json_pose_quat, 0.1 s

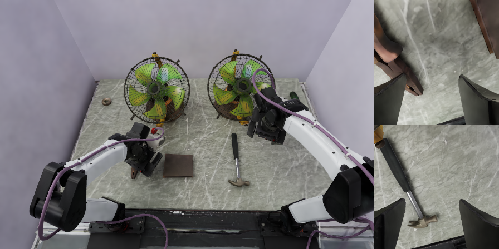R 282 -231 152, 41 -16 -90, -34 -94 1, 71. L 201 232 33, 22 -14 -96, -52 -85 0, 70. Camera -162 24 872, 57 4 -82, 2 -100 -3
{"right": {"position": [0.282, -0.231, 0.152], "rotation": [0.044, 0.959, -0.169, 0.222], "gripper": 0.071}, "left": {"position": [0.201, 0.232, 0.033], "rotation": [0.037, 0.954, -0.270, 0.127], "gripper": 0.070}}

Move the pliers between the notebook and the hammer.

{"right": {"position": [0.282, -0.232, 0.151], "rotation": [0.045, 0.960, -0.167, 0.222], "gripper": 0.072}, "left": {"position": [0.196, 0.236, 0.036], "rotation": [0.035, 0.955, -0.268, 0.123]}}
